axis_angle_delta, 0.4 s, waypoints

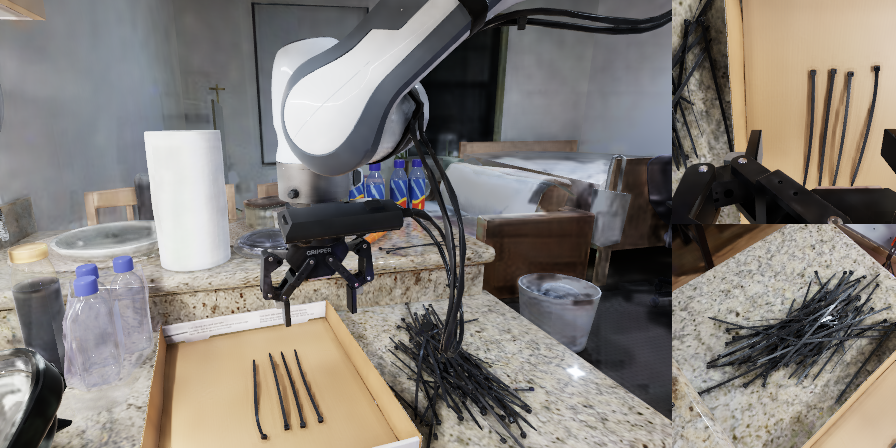R 470 249 156, 3 -3 -100, 14 99 -2, 87. Camera 12 449 417, 87 -43 -25, -45 -89 -2

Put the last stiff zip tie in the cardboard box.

position: 0.1 0.5 1.1; rotation: 0.65 0.56 0.50 2.4; gripper: 8.8
